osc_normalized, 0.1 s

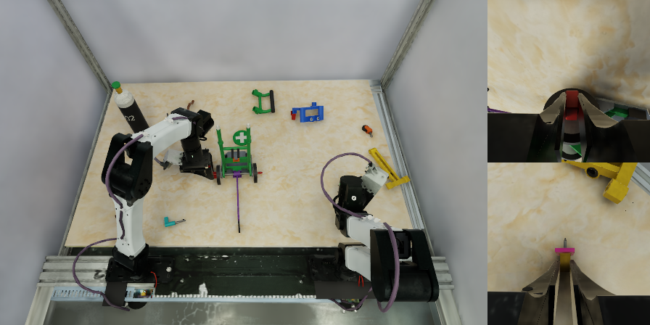R 243 -398 19, 64 -60 -48, -68 -73 0, 11. L 305 110 39, -24 -2 -97, 97 6 -24, 14. Camera -158 -46 946, 49 4 -87, 1 -100 -4

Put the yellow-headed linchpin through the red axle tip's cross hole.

[-0.001, 0.004, 0.043, 0.000, 0.000, 0.000, 1.00, 0.000, 0.000, 0.000, 0.000, 0.000, 0.000, 1.00]
